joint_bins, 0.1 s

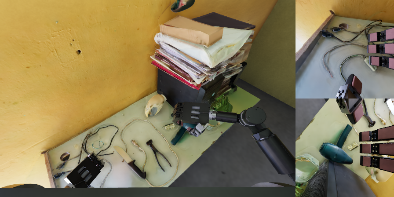R joints 132 -65 -122 -79 -78 -54 102, 542 -217 220, -44 60 -67, 89 37 -25, 45, tips -24 92 160, -33 137 165, -34 159 141, -33 178 114. L joints 108 79 104 94 117 12 97, 315 345 45, -2 -45 -89, -93 -31 17, 71, tips -25 -97 159, -9 -166 175, -20 -192 155, -19 -211 126. Torso joints 60. Base. Camera 110 -1 948, 67 0 -75, 0 -100 0

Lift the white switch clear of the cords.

128 128 128 128 128 128 128 96 128 128 128 128 128 128 128 128 128 128 128 128 125 117 135 130 119 128 128 146 128 128 128 128 128 128 128 128 128 128 128 128 128 128 128 128
